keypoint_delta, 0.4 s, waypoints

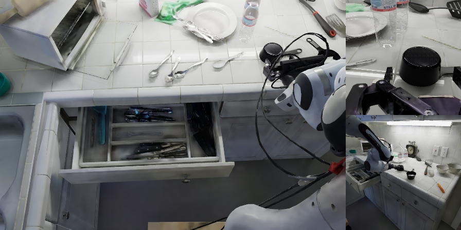R 375 891 683, -16 35 92, 98 -1 18, 83. Camera 1165, -1 89 46, 100 1 0

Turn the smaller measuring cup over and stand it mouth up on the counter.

R501507506501501502511503497
